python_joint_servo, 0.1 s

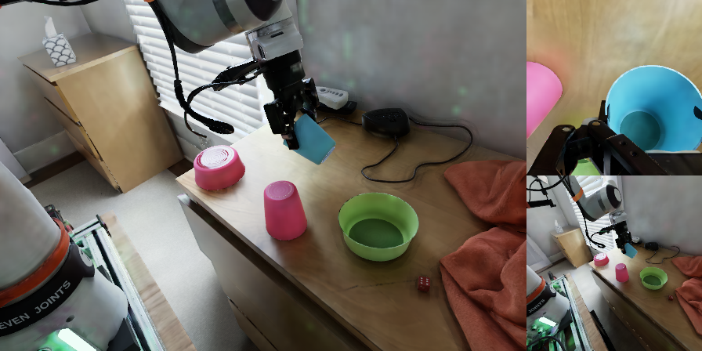R joints 5 11 5 -138 -30 144 106, 478 41 84, 0 -29 -96, 94 32 -9, 75. Camera 124 -398 450, 38 69 -62, 79 -59 -16
arm.servo_j([0.094, 0.199, 0.079, -2.409, -0.532, 2.513, 1.851])
arm.gripper.move(0.075)

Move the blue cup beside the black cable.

arm.servo_j([0.212, 0.264, 0.047, -2.376, -0.783, 2.475, 2.177])
arm.gripper.move(0.035)
